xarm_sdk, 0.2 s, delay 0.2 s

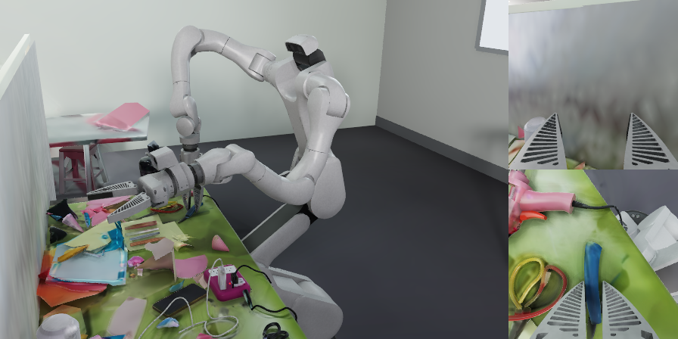R 205 -172 17, 0 0 -100, -74 67 0, 27. L 609 391 329, 98 19 -11, 20 -98 8, 119. Base. Camera 741 1530 821, -40 -85 -34, -91 42 0
right.set_servo_cartesian([205.0, -171.9, 16.7, -179.7, 0.0, -132.1])
right.set_gripper_position(191)
left.set_servo_cartesian([608.7, 391.2, 329.1, 143.6, -82.3, 47.7])
left.set_gripper_position(840)
base.move(0.0, 0.0, 0.0)

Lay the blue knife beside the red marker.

right.set_servo_cartesian([205.7, -172.7, 48.7, -180.1, -0.4, -133.6])
right.set_gripper_position(0)
left.set_servo_cartesian([608.7, 391.2, 329.1, 143.1, -82.4, 48.1])
base.move(-0.3, -0.3, 0.0)
